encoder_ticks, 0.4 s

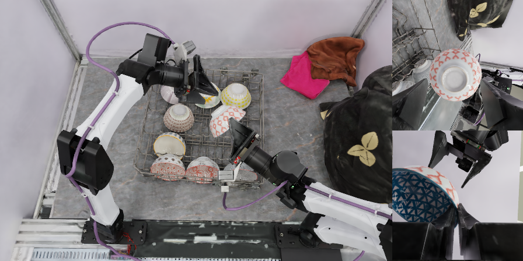R joints 49 59 20 46 -3 -104, 251 -51 290, 60 79 13, -26 4 96, 6. L joints -22 104 100 -42 51 -35, 344 16 294, 12 -89 -44, -23 -46 86, 73. Camera -143 26 978, 48 2 -88, 2 -100 -2
2606,2724,2280,2576,2015,870,6,1798,3228,3184,1575,2625,1651,73

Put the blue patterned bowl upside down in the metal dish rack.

2607,2725,2281,2571,2020,874,0,1758,3238,3159,1575,2623,1632,74
